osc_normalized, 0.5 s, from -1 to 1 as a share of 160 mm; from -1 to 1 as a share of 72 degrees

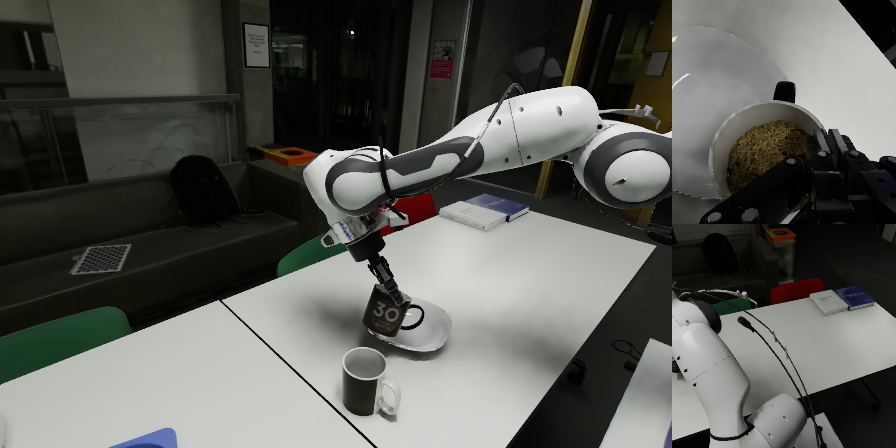R 553 242 170, -51 -27 -82, -74 62 26, 6. Camera 148 823 629, 67 -64 -39, -68 -73 3

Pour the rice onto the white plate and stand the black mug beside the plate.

[0.003, 0.004, -0.006, 0.002, 0.001, 0.001, 0.99]
